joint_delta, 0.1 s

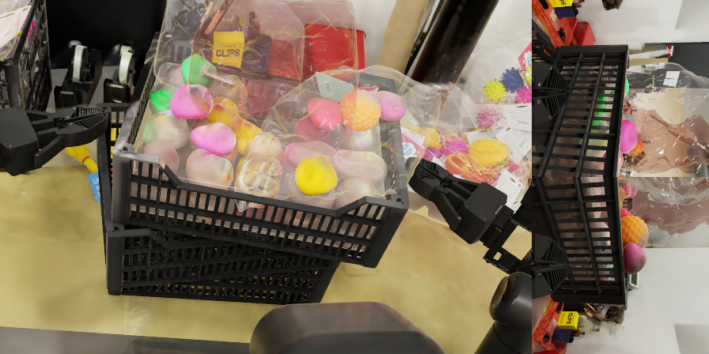R joints -21 -12 -33 -142 -1 72 75, 465 -274 336, 76 65 0, 65 -76 1, 0. L joints -41 26 9 -98 20 47 -77, 558 200 335, 36 -93 0, -93 -36 0, 0. Camera -135 191 976, 65 -25 -72, -17 -97 19

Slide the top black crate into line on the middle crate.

R507518526507509477478500 L509482489488495497518500
